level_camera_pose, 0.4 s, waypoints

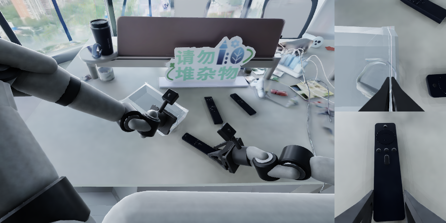R 179 518 313, -57 66 49, 67 2 75, 37. L 26 478 430, 50 64 58, 75 1 -66, 2. Base. Camera 546, 2 71 70, 100 -2 0
R545630328443566549567502575037 L507620358550564558575501434002 B500500500

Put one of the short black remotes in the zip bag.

R545629329443566549567502575000 L506622357550564558575501434001
